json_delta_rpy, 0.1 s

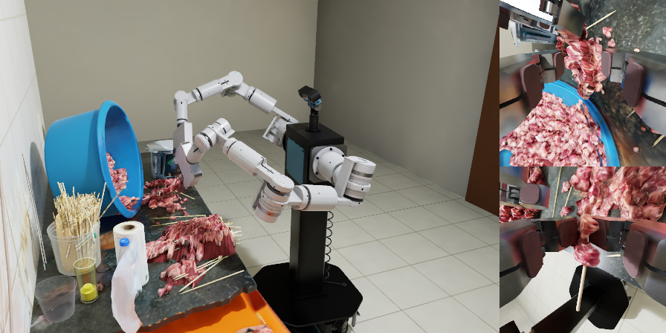R 589 -105 870, 9 62 -78, 27 -77 -58, 17. L 621 -37 909, 14 -78 -61, -21 58 -79, 66. Base. Head 0 30. Camera 788 1795 1640, -25 -91 -34, -97 26 0

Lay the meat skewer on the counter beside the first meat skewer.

{"right": {"position": {"x": 0.6, "y": -2.8, "z": 0.0}, "rotation": {"roll": -0.6, "pitch": -0.5, "yaw": -0.5}}, "left": {"grip": 0.64}}
